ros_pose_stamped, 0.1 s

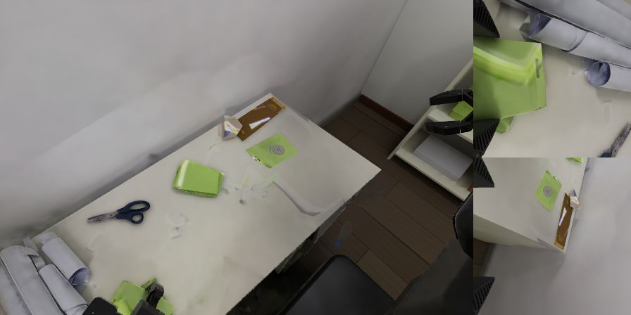R 267 -457 219, 76 28 -58, 36 -93 2, 108. L 408 479 36, 44 17 -88, 35 -94 0, 100. Camera 210 320 775, 44 -37 -82, -65 -76 0
right_pose: {position: {x: 0.2669, y: -0.4574, z: 0.2187}, orientation: {x: -0.873, y: -0.169, z: -0.452, w: 0.075}}
right_gripper: {position: 0.1078}
left_pose: {position: {x: 0.4083, y: 0.4788, z: 0.0359}, orientation: {x: -0.954, y: -0.175, z: -0.240, w: 0.044}}
left_gripper: {position: 0.0995}

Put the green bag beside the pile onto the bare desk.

left_pose: {position: {x: 0.4073, y: 0.4743, z: 0.0347}, orientation: {x: -0.955, y: -0.170, z: -0.239, w: 0.041}}
left_gripper: {position: 0.0941}
